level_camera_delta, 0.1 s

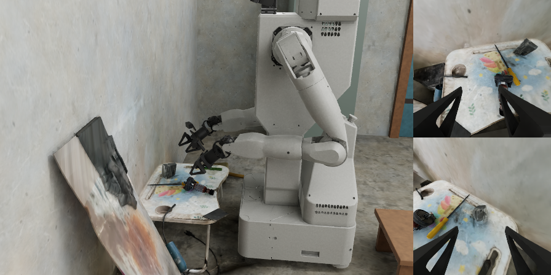R -120 794 2024, -77 51 -38, -45 -2 89, 89. L -55 775 1697, -72 67 20, 29 1 96, 71. Camera 935, 0 34 94, 100 0 0

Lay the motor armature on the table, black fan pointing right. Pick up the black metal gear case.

R484522501502488498500 L512526519498502492501
